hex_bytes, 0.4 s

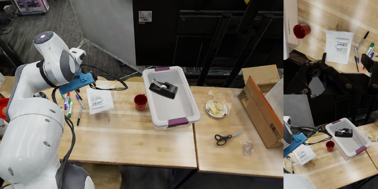R -269 696 530, 15 98 13, -93 19 -31, 80. Camera 1049, 0 82 58, 100 0 0

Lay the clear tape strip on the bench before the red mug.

8783589A673F80E500398
